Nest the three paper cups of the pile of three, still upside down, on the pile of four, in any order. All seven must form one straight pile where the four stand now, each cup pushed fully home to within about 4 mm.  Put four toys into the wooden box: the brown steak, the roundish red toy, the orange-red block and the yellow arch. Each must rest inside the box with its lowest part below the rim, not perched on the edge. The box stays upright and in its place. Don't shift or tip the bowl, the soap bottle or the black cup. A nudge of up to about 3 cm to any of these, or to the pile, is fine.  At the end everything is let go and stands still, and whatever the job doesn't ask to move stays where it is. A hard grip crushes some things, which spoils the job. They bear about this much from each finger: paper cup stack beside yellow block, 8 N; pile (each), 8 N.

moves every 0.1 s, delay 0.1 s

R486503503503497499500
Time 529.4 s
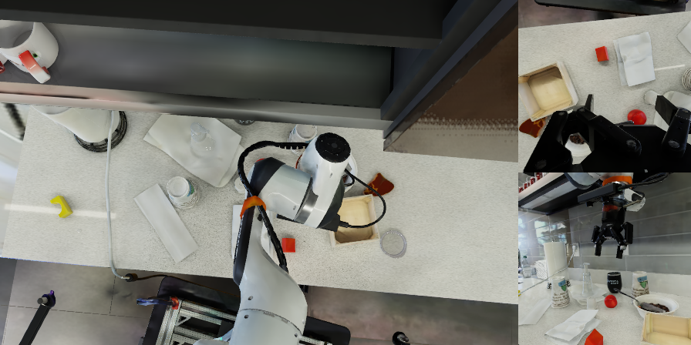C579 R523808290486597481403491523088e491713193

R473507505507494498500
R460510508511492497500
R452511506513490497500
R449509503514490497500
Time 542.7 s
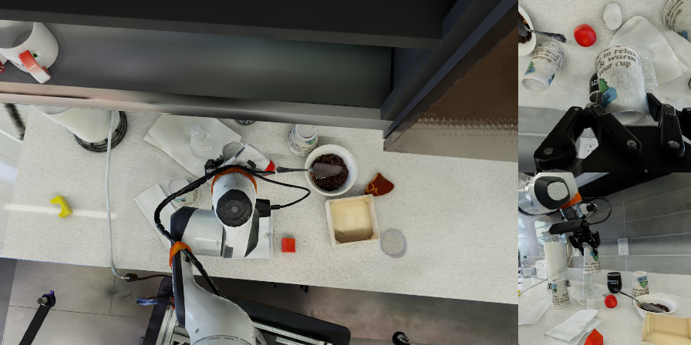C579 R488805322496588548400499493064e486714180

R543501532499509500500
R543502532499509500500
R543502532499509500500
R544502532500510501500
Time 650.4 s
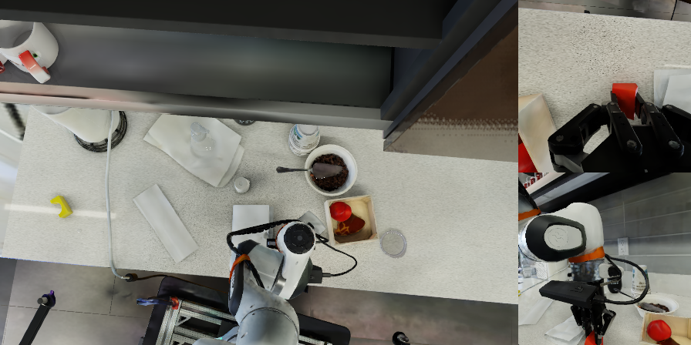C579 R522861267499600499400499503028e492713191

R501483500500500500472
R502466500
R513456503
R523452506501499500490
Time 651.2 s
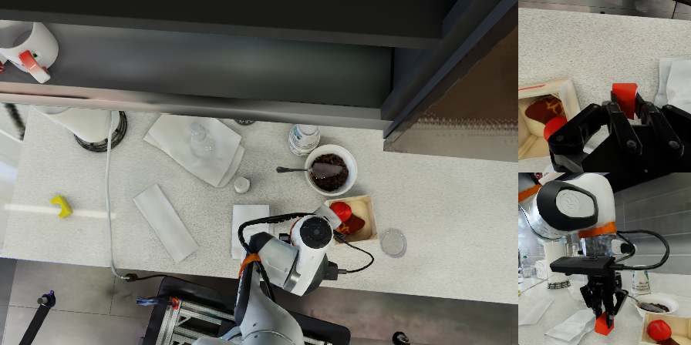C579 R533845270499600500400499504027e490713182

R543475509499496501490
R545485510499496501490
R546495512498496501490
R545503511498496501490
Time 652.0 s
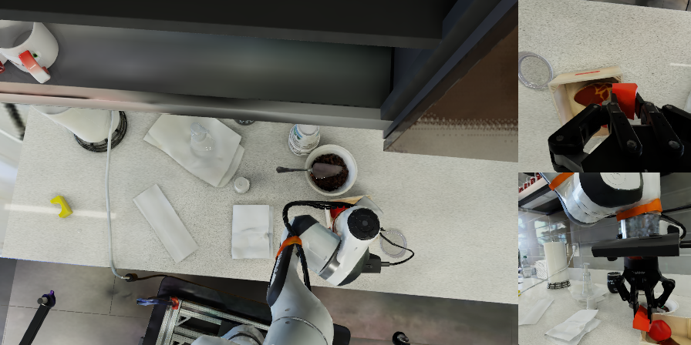C579 R556840273500600499400500501027e496713191

R519502510
R515502510
R511501509
R509501509501498502490
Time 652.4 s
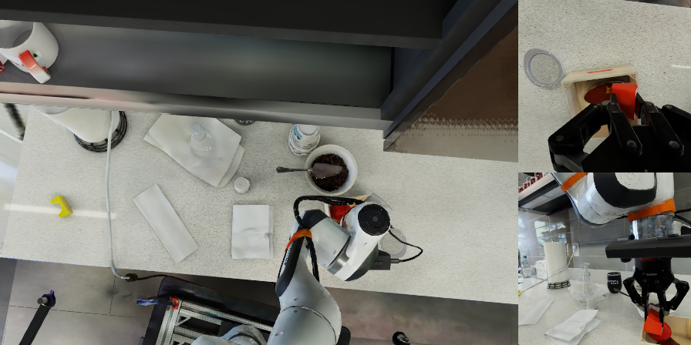C579 R561841274500600498400500501027e498713195

R509501508501498502490
R510501508502498502490
R510501508502498502490
R508501507
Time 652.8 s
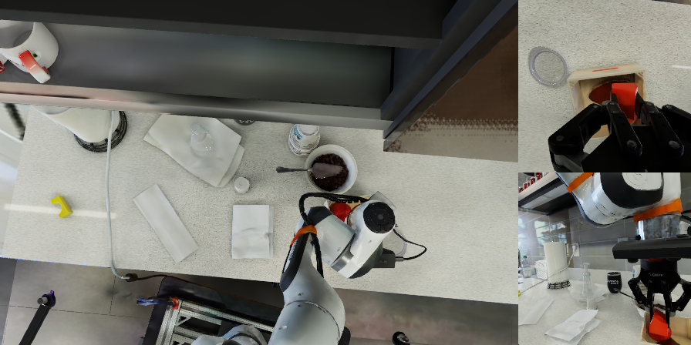C579 R563841275500600498400500500027e499713198

R505500507
R502500506
R500500506
R500499506
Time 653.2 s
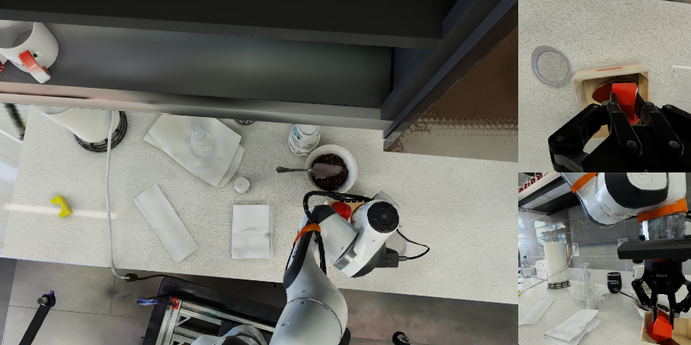C579 R565842275500600498400500500027e499714199

R500499506
R500499505
R500500503
hold
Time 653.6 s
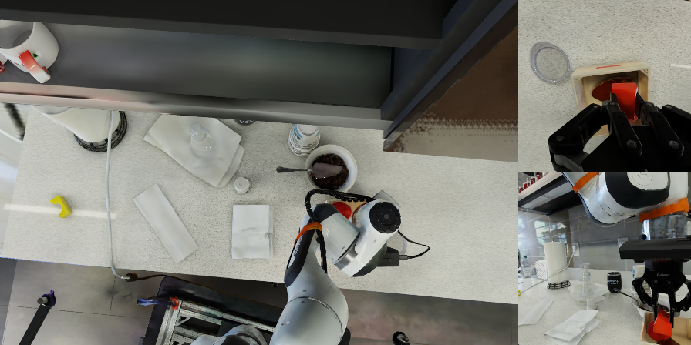C579 R565841276498600499400498499027e500714200

hold
hold
hold
hold
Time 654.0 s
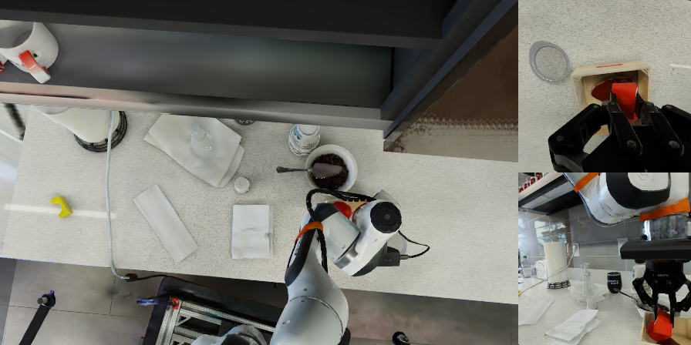C579 R565842277498600499400498498027e500714200

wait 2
R500503500500502500490
R500506500
R499507500500503499490
R499509500499504499490
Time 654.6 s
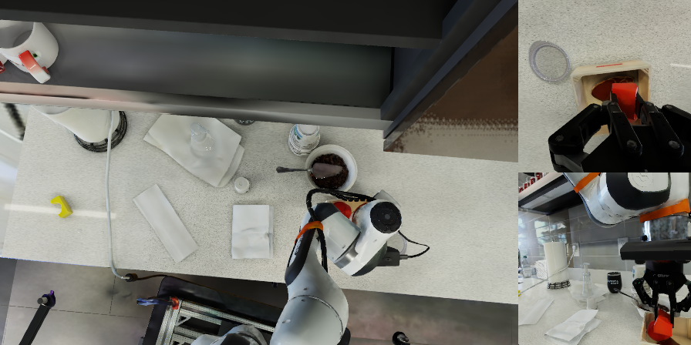C579 R565842277498600500400498499027e500714200

R498510500499505500490
R497509499499505500490
R498510499500504500490
R498510499500504499490
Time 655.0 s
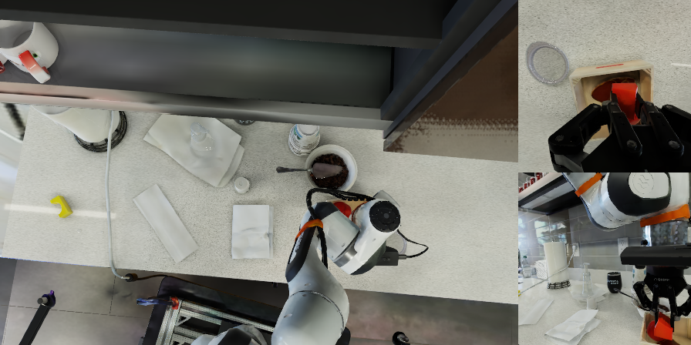C579 R565845277498600499400498501027e501714203

R498509499500503499490
R497509498
R496510498
R496509498
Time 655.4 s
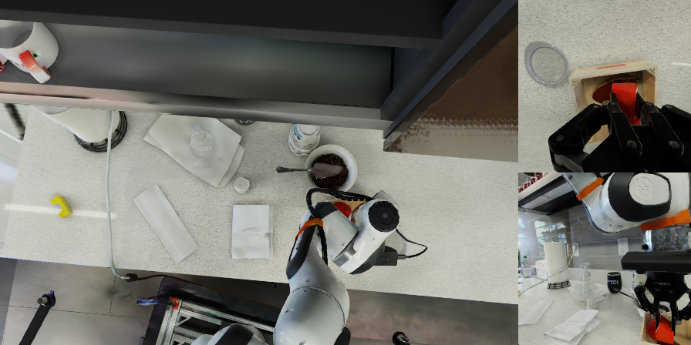C579 R566847277499600499400499501027e501714204

R496509498
R496510498
R496509499
R496510499
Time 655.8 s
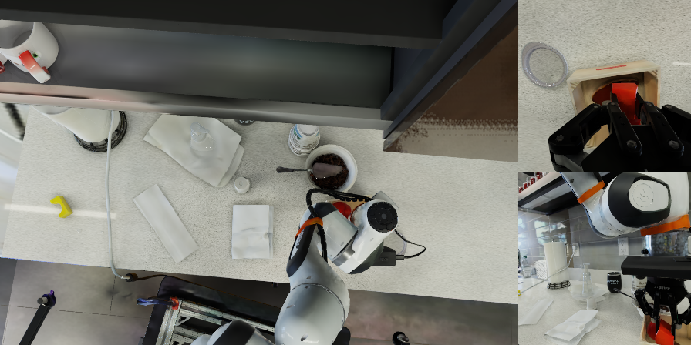C579 R566849277499600499400499502027e502715206

R496510499
R496509498
R496509498
R496510498
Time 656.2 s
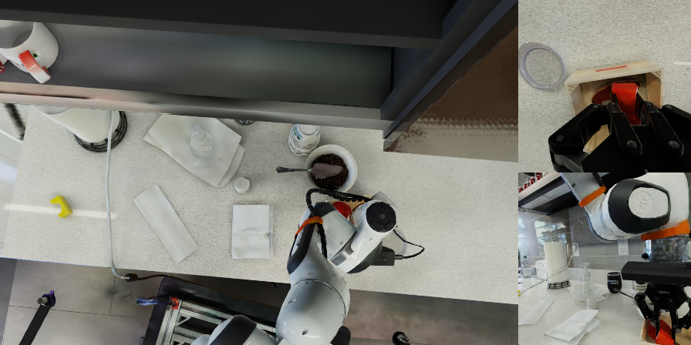C579 R566851277499600499400499503027e503715208

R496509498
R496509498
R496510498
R496509498
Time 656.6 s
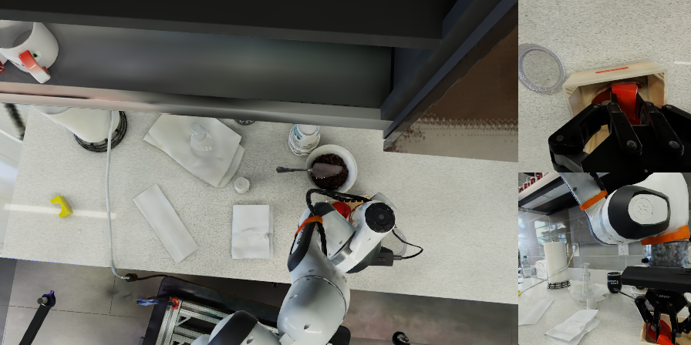C579 R566854277499600499400499504027e503716209

R496509498
R496510499
R496508499
R496506499
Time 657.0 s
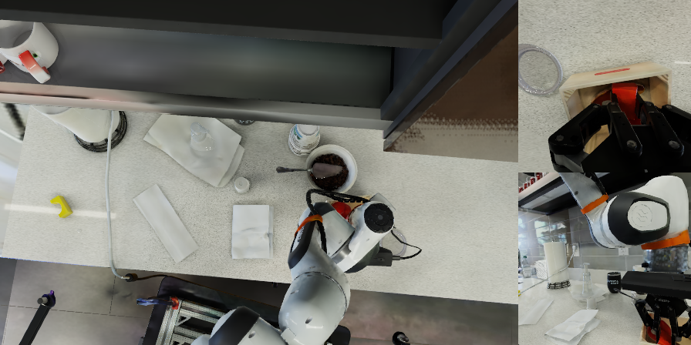C579 R566856277499600499400499504027e504716211

R496504498
R496502498
R496502498
R496501498
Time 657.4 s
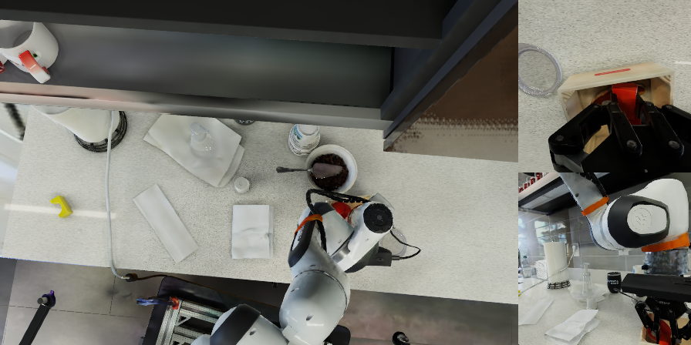C579 R566857277499600499400499504027e504716212

R496501498
R496501498
R496501498
R496501498500500501520
R496501498500500501520
R496501498500500500520
R497501499500500500511
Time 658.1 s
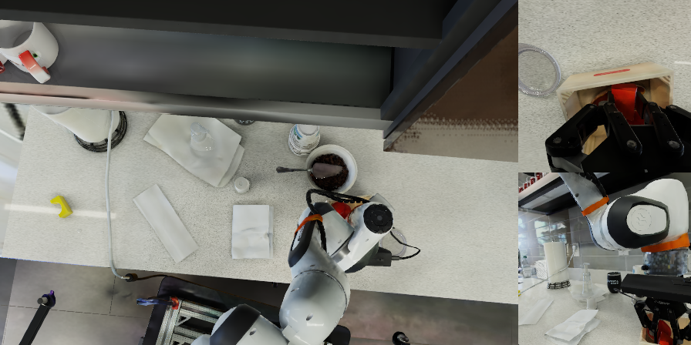C579 R565857277499600499400499504039e504716212

hold
hold
R501498500
R501498500
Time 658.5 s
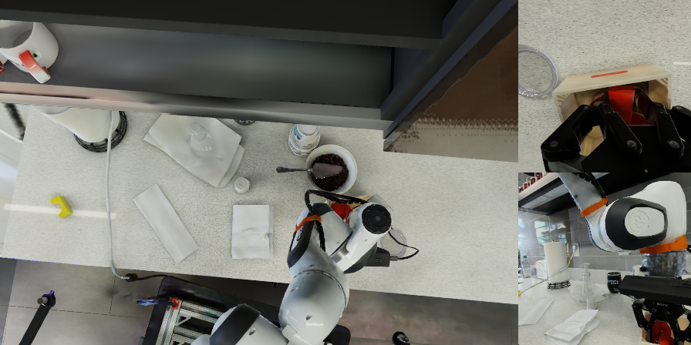C579 R564858277499600499400499503046e504716212

R501498500
R501498500
R501498500
R500498500
R500480500
R499462500
R488456500499502500540
R476456500498504500540
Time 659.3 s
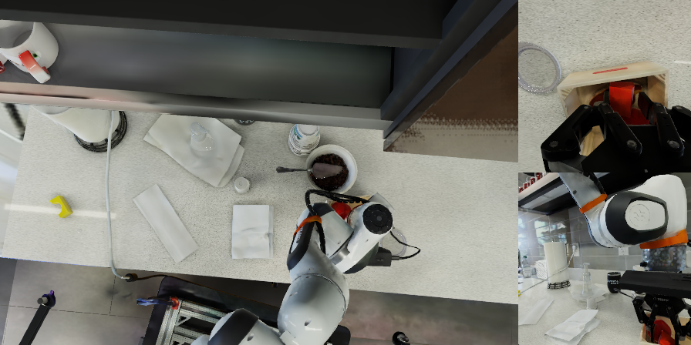C579 R565854278499600500400499503048e503715209

R463468500497505501538
R453480499496506501529
R448490498495506500519
R447494497495507500510
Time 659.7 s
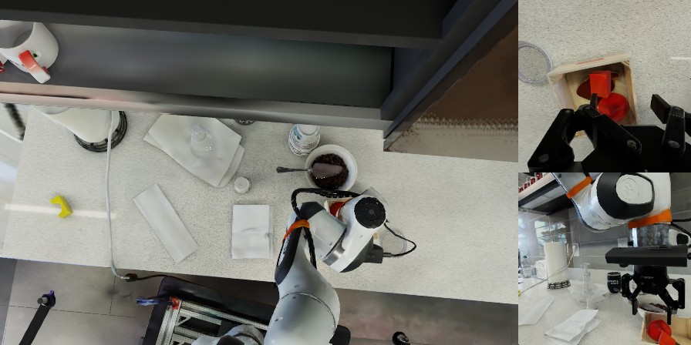C579 R555844280498600500400498508083e498713199

R448495496495507500500
R450494496495507499500
R452493495495507499500
R452492496495507499500
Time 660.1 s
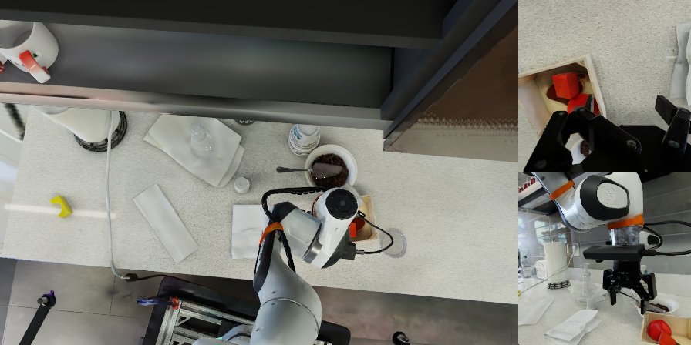C579 R538843282497600497401497514088e494713195

R453492496496507499500
R452493496496508499500
R451494496496508500500
R450494497496508500500
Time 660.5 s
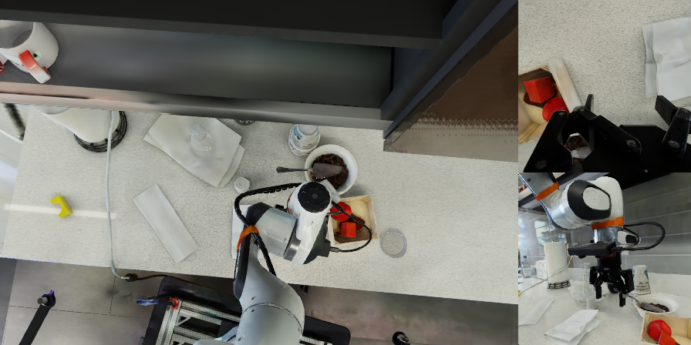C579 R525841283497600495402498520088e492713191

R450495497496508501500
R450495498495508501500
R451495498495508501500
R451495498495508500500
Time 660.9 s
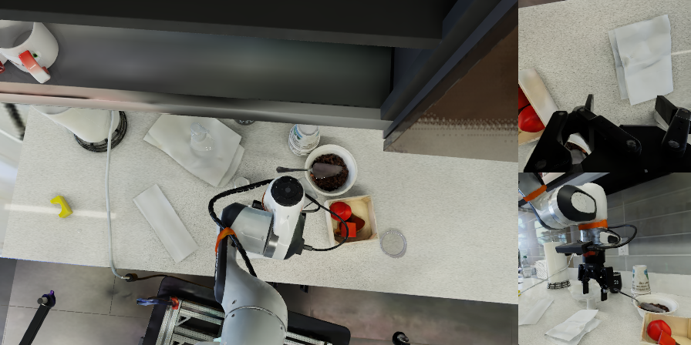C579 R510840284496600492403498526088e489713189

R451495499496508500500
R451495500496508500500
R451494500495508501500
R451494500495508501500
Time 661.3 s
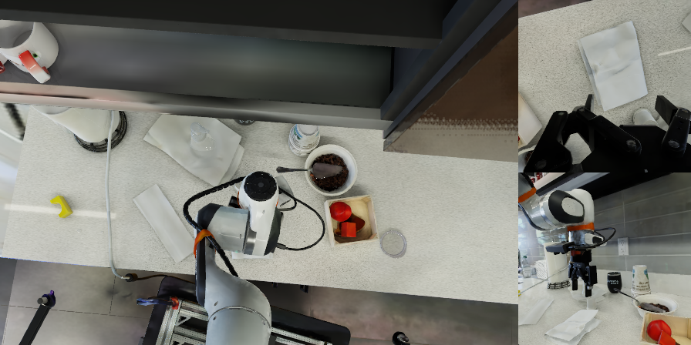C579 R495839285495599491405498532088e488713189

R452494502495508501500
R452494503495508501500
R451495503495508501500
R450496504494508501500
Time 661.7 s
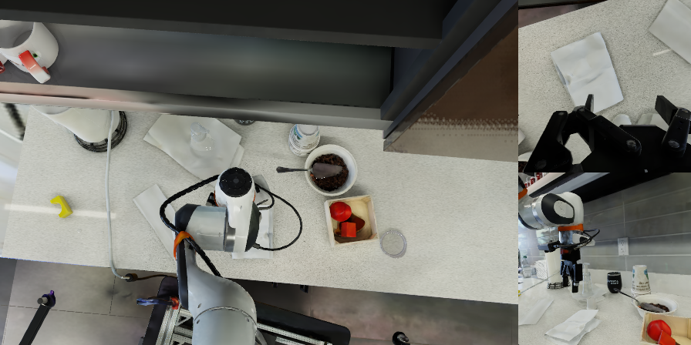C579 R481837286493599490408497538088e486713189

R450498504494508501500
R449499505493508501500
R449499506493508501500
R449500506493508501500
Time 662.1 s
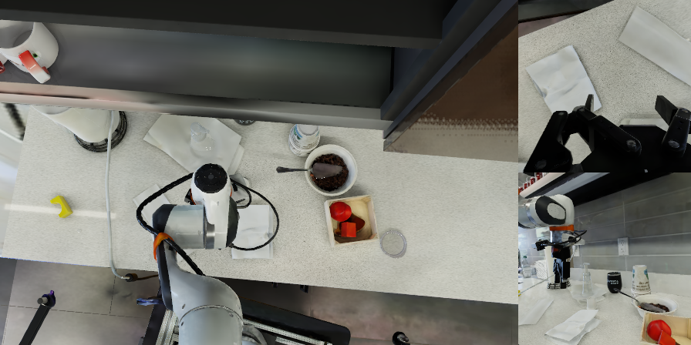C579 R466836287491599489410497544088e485713190

R449500506493508501500
R448500506493508501500
R448500506493508501500
R447500506493508501500
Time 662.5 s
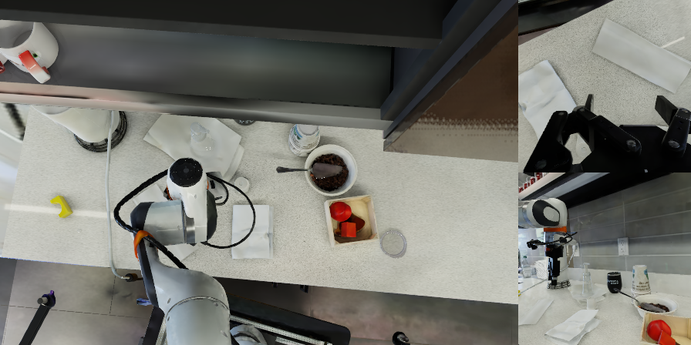C579 R452835289489599487413497550088e484713195

R447500505493508502500
R447500505493508502500
R447500505493508502500
R447500505493508501500
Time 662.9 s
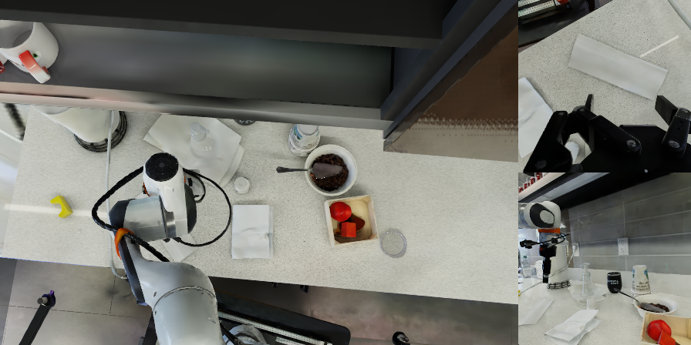C579 R435833291486598486418496557088e482713201

R446500505493507501500
R445500505493507502500
R445500505493507502500
R446501505493508502500
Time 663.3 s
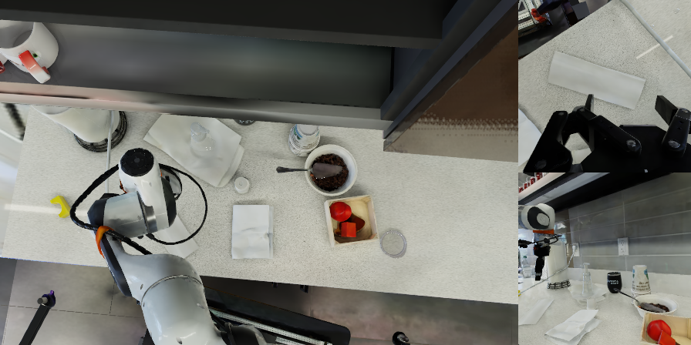C579 R422832292484598485421496561088e480714206

R446501506493508502500
R445501506493508502500
R445502507493508502500
R444503507494508502500
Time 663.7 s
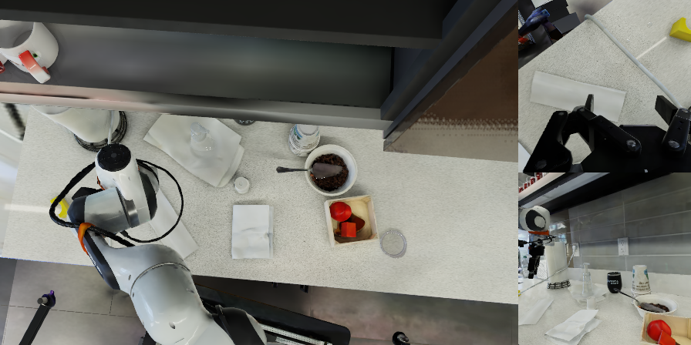C579 R408831294481597484425496566088e478716212

R445505507494507501500
R446510508494507501500
R447515509495507501500
R448519510496507501500
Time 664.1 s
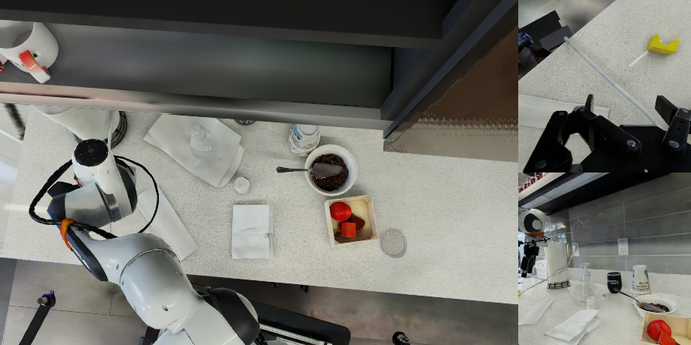C579 R391831295477596482430497572088e474719221

R449523510496507501500
R449525510496507501500
R449525510496507501500
R449526510496507501500
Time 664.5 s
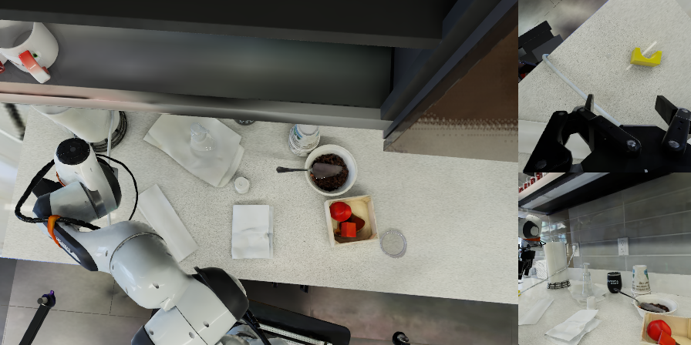C579 R379835296474595482434497575088e470723228

R449526510496507501500
R449527511496507501500
R455533508497506500500
R462539506497505500500
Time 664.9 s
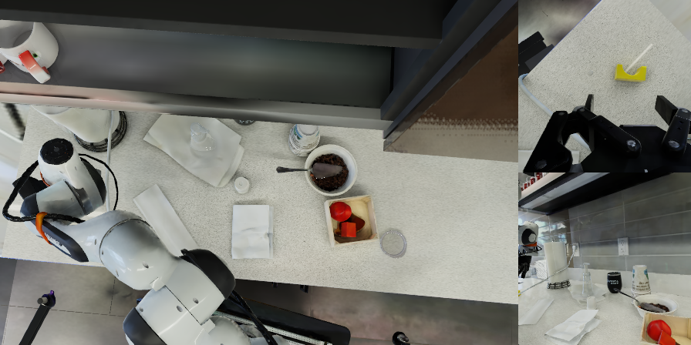C579 R365841297471594481438497579088e464730236

R474533505498504499500
R482534503498503499500
R487531502498503499500
R489529501
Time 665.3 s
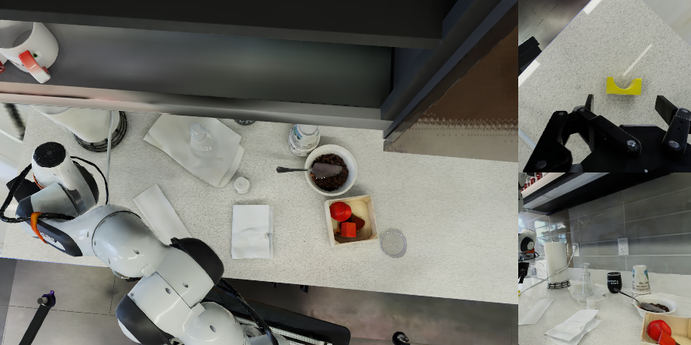C579 R357850297470594481440497580088e459736241

R490527500
R491525500
R492521501
R494519501
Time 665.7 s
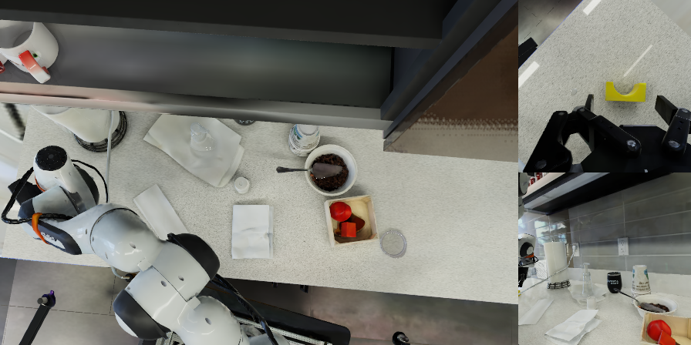C579 R355856296470593481441498581088e457739243

R495516502
R495516502
R495516501
R494516501
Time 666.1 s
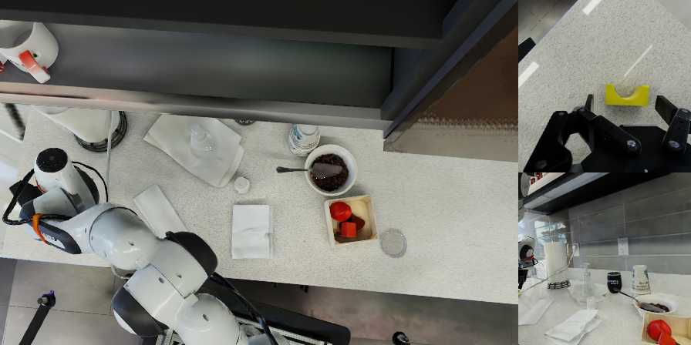C579 R355859295470593481441498581088e456740244

R495514501
R496511502
R497509502
R498507503
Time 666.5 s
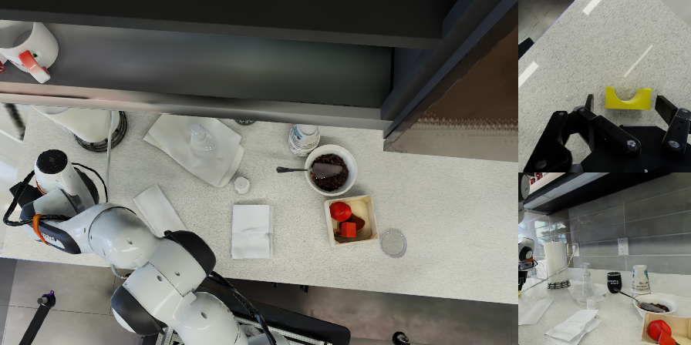C579 R354861295470593481441498581088e455742245

R498507503
R498507502
R498505501
R499503500
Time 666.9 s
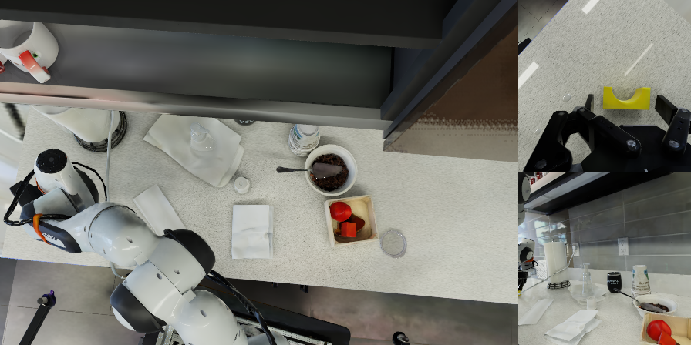C579 R353862296471594481442498581088e454743246

hold
hold
R501498499
R501498498
